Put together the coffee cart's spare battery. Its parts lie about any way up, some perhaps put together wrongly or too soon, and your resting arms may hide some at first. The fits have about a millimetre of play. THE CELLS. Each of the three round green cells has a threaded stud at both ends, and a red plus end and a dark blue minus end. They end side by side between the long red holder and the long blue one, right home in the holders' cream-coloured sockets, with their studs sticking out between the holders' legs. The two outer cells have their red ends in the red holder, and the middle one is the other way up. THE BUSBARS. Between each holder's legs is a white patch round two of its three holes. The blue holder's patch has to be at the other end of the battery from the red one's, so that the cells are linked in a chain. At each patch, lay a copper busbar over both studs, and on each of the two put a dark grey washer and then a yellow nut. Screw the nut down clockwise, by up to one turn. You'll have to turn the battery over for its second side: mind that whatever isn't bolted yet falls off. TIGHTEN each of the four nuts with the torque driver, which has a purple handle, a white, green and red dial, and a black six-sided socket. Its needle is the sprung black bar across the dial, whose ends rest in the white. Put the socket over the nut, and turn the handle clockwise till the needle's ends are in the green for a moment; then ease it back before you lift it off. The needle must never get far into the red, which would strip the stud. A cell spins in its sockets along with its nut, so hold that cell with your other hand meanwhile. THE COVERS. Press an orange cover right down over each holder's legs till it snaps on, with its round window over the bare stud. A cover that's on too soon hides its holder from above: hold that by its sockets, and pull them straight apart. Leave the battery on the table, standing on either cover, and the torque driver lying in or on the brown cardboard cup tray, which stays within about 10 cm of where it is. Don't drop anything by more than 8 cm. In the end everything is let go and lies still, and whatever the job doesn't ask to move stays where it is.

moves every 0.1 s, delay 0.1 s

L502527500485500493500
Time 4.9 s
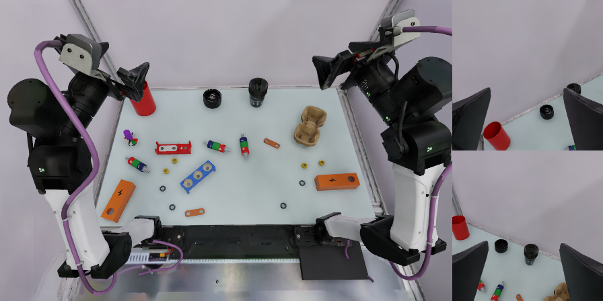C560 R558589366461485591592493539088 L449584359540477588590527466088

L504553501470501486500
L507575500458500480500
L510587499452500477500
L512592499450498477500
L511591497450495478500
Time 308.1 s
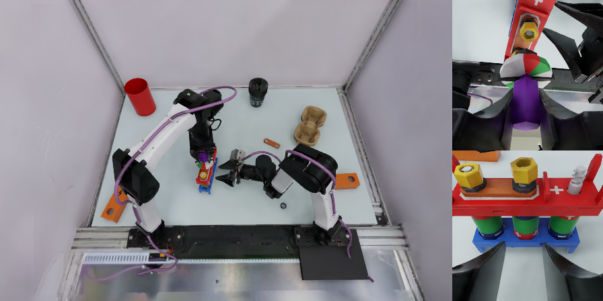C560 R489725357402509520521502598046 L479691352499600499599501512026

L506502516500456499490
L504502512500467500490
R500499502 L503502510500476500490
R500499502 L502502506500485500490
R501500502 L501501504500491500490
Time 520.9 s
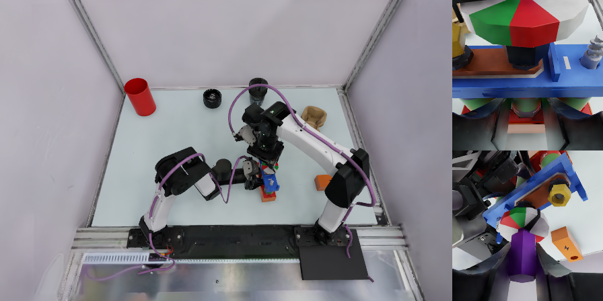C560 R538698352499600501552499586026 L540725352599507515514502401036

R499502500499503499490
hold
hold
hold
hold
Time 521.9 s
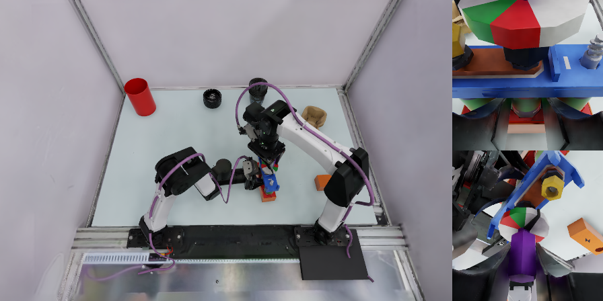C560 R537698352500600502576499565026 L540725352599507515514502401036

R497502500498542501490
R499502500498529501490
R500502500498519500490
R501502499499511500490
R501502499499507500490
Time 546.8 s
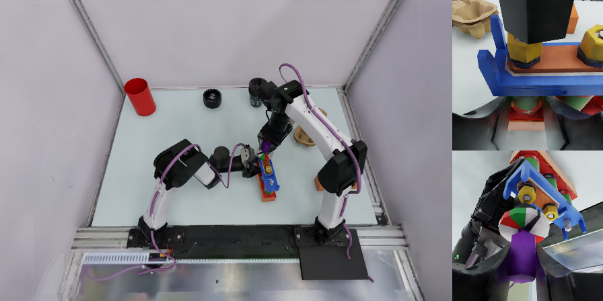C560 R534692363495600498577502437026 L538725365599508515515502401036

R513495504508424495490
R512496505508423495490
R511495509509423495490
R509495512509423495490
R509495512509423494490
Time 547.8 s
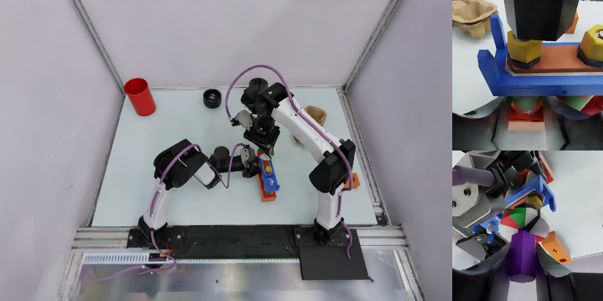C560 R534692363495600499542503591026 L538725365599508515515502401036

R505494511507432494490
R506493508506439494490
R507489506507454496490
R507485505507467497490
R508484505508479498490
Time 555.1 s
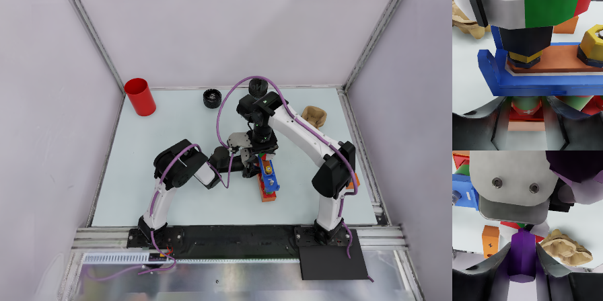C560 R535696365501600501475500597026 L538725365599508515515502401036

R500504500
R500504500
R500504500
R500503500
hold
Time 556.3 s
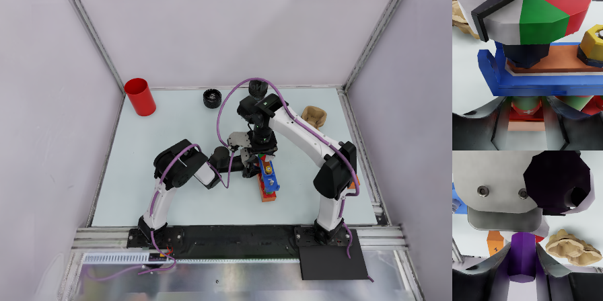C560 R535698365500600502488498599026 L538725365599508515515502401036

R498502496497555500490
R498503498496548500490
R498504500496533499490
R498504501496522499490
R498503501497513499490
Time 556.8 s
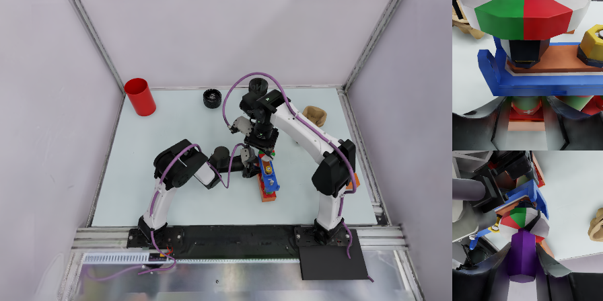C560 R536697365499600503540498592026 L538725365599508515515502401036

R498503500497509498490
R498503500497506498490
R498503501497504498490
R499503501497503498490
R499503500498503498490
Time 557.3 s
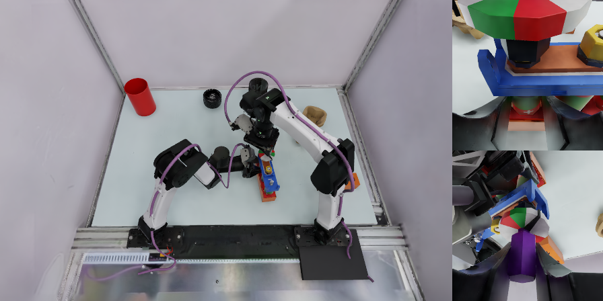C560 R535697365499600502547498588026 L538725365599508515515502401036

R500502500
hold
hold
hold
hold
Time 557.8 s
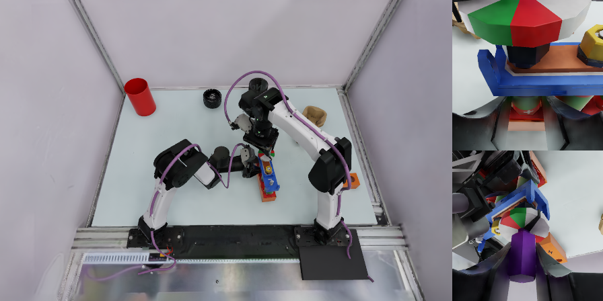C560 R535698365501600501549499587026 L538726365599508515515502401036

hold
R497501497500517501490
R495501495499534501490
R495501496499548501490
R494501497499555502490
R495501498499549502490
R496501499499542502490
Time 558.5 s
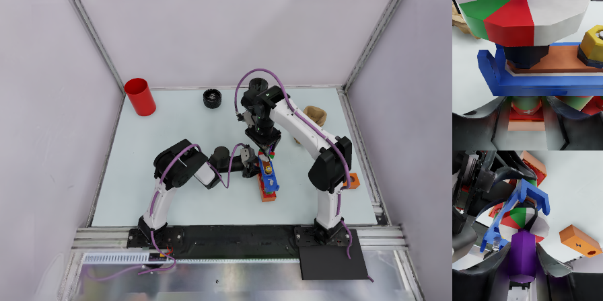C560 R535698365501600501580498561026 L538726365599508515515502401036

R498501500499529502490
R500501500499519501490
R500501500499511501490
R500501500500506501490
R500501500500504501490
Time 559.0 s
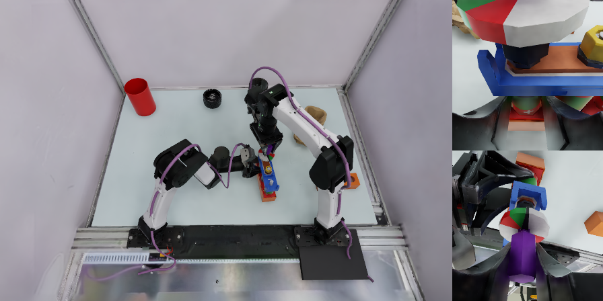C560 R535698365501600501594499535026 L538726365599508515515502401036

R500501500
hold
hold
hold
hold
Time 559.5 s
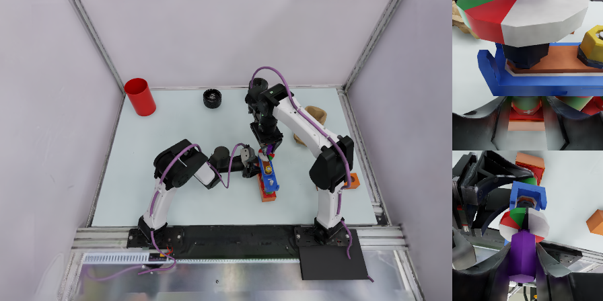C560 R535698365501600500594499533026 L538726365599508515515502401036

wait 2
R500501498
R500501498
R500501498
R498501498499516500490
R496501499499534500490
R498501498499536500490
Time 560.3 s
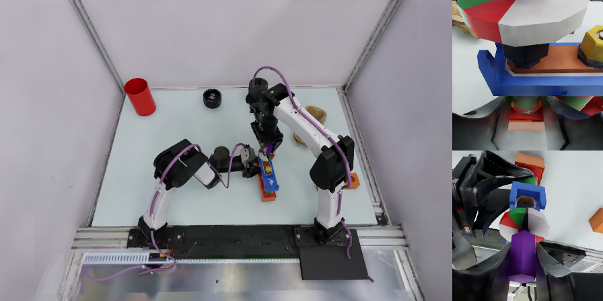C560 R535698365500600500595500530026 L538726365599508515515502401036

R500502498499532500490
R500502498500520500490
R500502498500511500490
R499502499500505500490
R499502498
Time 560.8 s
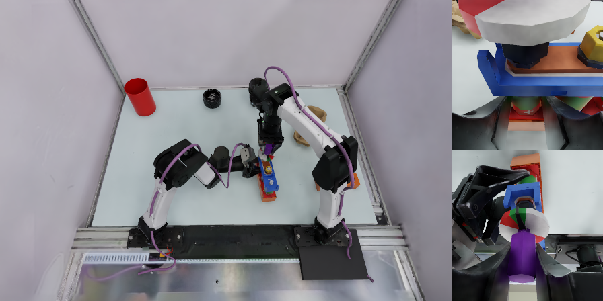C560 R536698365500600500600500496026 L538726365599508515515502401036

R500501498
R500502498
R500502498
R500502498
R501502498499497499490
R503502498499494499490
R504501498499480499490
R505502499500467498490
R504502500500455498490
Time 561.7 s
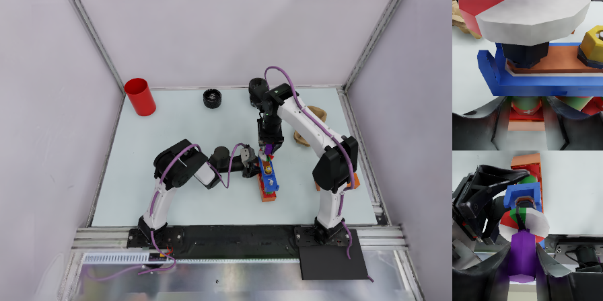C560 R536698365499600500600501501026 L538726365599508515515502401036

R503501501501448498490
R503502502501448497490
R502502502501450496490
R500502501500461496490
R499502501500470496490
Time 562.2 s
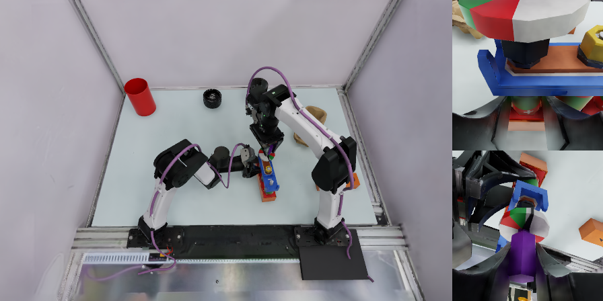C560 R536698365497600501590502545026 L538726365599508515515502401036

R499502500500480496490
R499502500500487497490
R501498498499491497490
R502494495498493496490
R503487495499493497490
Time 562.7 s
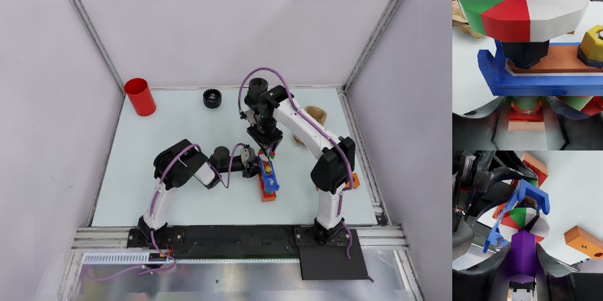C560 R536698365498600501579501562026 L538726365599508515515502401036

R503480494501494498490
R502473496503494500490
R501468498505494501490
R501472498505494501490
R501481497504494500490
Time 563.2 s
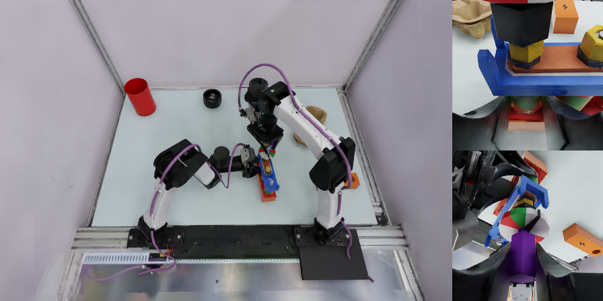C560 R536693365497600502578501562026 L538726365599508515515502401036

R502488496502494499490
R502489497502494499490
R501489498503494499490
R500489498503494500490
R500490499503495500490
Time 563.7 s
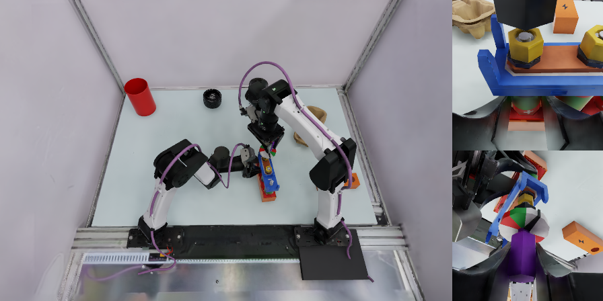C560 R536692364497600501578501563026 L538726365599508515515502401036

R500492499503496500490
R501494500502498500490
R502496500
R502496499
R501497499
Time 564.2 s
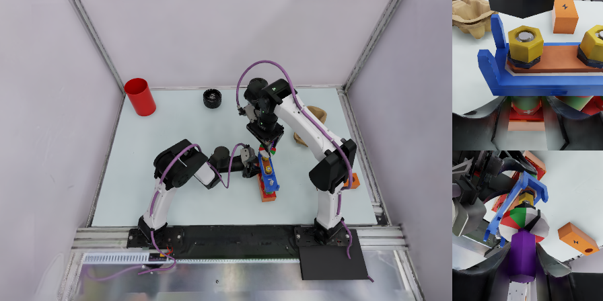C560 R535690365497600504575500566026 L538726365599508515515502401036

R501498499
hold
hold
hold
hold
R507496524513507502490 L500500500500500500514
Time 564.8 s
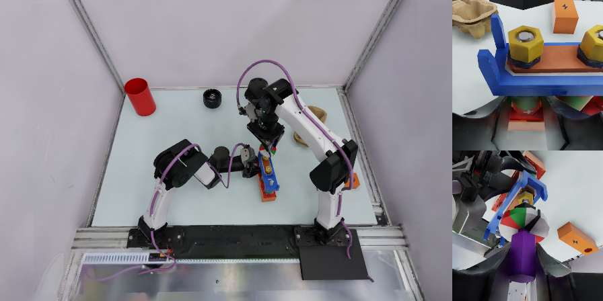C560 R536689364497600504575500566026 L538726365599508515515502401036

R513491549526514505490 L500500500500500500511
R529485566537522507490 L500500500500501500510
R543482578544529510490 L501495499501502498500
R552481582546532510490 L495492498502502497500
R553480585548533511490 L488491496502502497500
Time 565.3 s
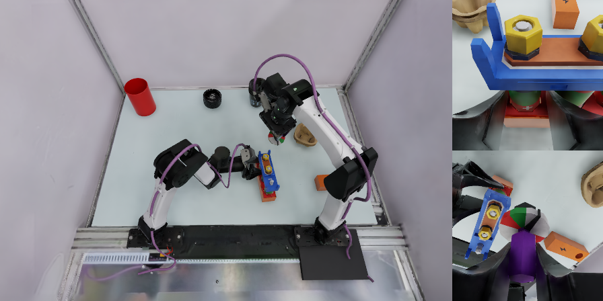C560 R547685376496595532585487550026 L537727365598510515515501401046

R552478587549533511490 L480490495501502498500
R552477588550533511490 L473489495
R554472588552533512490 L470488495499501500500
R557466587555533512490 L470486494498500501500
R558470582556532512490 L468475483498501500518
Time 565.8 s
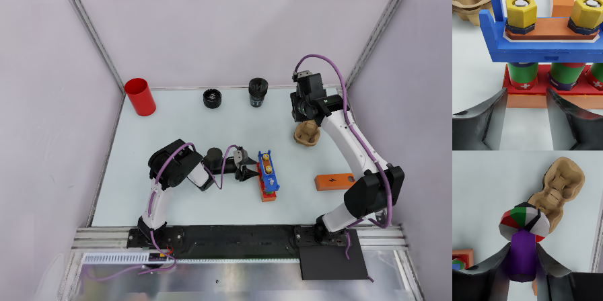C560 R569682398509569572598481506026 L529728363598512515515500401046

R559474577557532512490 L467461472498501499519
R558486569555530511490 L467447466501502496529
R559495565554530511490 L469441466503502494517
R552528556541524508490 L476447475504501493519
R545563547528520506490 L480457481504501494509
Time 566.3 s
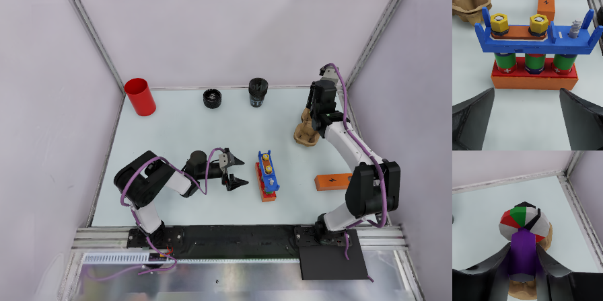C560 R588682418531532589595496468026 L516714352598511515516500401080

R531576531517513505490 L489475489502501496506
R518570517511508503490 L493489494
R507538510513504503490 L497496498
R505515511516503502490 L497498499
R504515509513503502490 L498496499
